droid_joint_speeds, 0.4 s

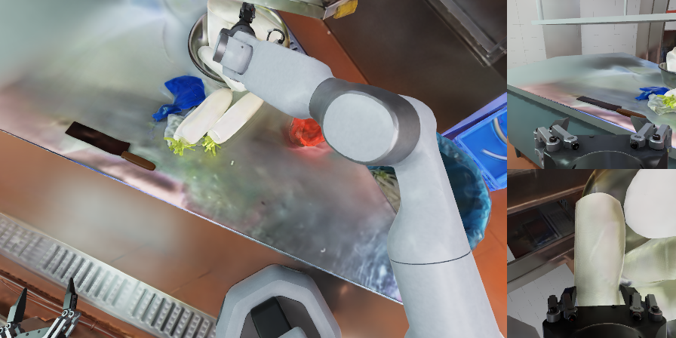R joints -140 -77 62 44 -79 27 -22, 885 -341 162, 79 -39 -47, -19 58 -79, 64. L joints 99 -62 -73 -135 -41 35 22, 420 330 197, 93 -26 -27, -27 -96 1, 90. Camera 282 -60 770, 27 -14 -95, -47 -88 0

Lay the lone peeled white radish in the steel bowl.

[-0.05, -0.01, 0.00, -0.03, 0.00, -0.02, -0.01, 0.74, 0.00, 0.00, 0.00, 0.00, 0.00, 0.00, 0.00, 0.00]
